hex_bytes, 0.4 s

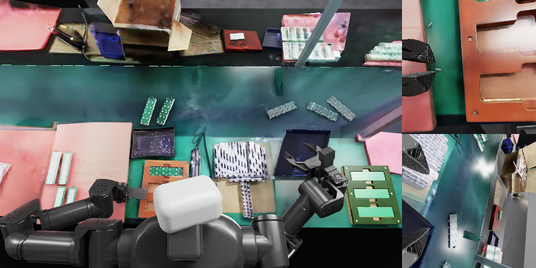R 396 1100 349, -33 56 76, 92 1 39, 92. L -367 1306 167, 0 100 1, -13 1 -99, 13. Camera 1337, -1 94 35, 100 1 0

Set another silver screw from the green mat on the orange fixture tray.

8008008008008008000008038018BC800800800DAC
